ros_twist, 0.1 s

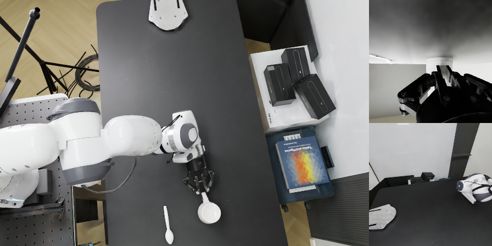R 635 -152 38, 10 -89 -44, 99 11 -1, 18. Camera 550 -195 1247, 5 28 -96, 99 -17 0

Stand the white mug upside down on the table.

twist: {linear: {x: 0.000, y: 0.000, z: 0.000}, angular: {x: 0.00, y: 0.00, z: 0.00}}
gripper: {position: 0.000}
